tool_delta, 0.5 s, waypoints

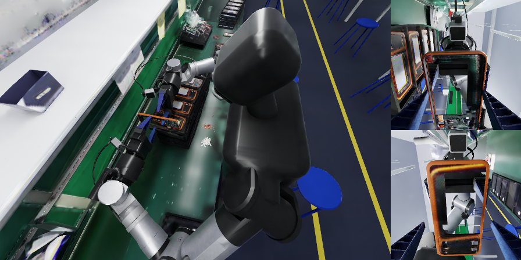R -148 511 371, -23 -1 -97, -1 100 -1, 94. L -179 512 340, 22 1 98, 0 -100 1, 78. Camera 884, 0 86 52, 100 0 0

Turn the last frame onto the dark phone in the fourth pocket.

R498500514500499500497 L500500500500500500459
